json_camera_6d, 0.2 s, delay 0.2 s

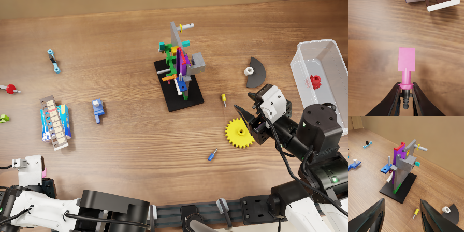R 169 -31 677, -58 -56 59, 75 -65 11, 42. L -372 195 809, -20 -8 98, 97 -13 19, 15. Camera 891, -1 -37 -93
{"right": {"position": [0.169, -0.031, 0.677], "rotation": [-0.325, -0.507, -0.798, 0.749, -0.653, 0.110], "gripper": 0.042}, "left": {"position": [-0.372, 0.195, 0.809], "rotation": [-0.116, -0.988, -0.100, 0.972, -0.133, 0.192], "gripper": 0.015}}

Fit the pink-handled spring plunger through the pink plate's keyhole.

{"right": {"position": [0.131, -0.043, 0.654], "rotation": [-0.553, -0.369, -0.747, 0.454, -0.885, 0.101], "gripper": 0.037}, "left": {"position": [-0.357, 0.139, 0.800], "rotation": [0.198, -0.974, -0.110, 0.937, 0.155, 0.313], "gripper": 0.000}}
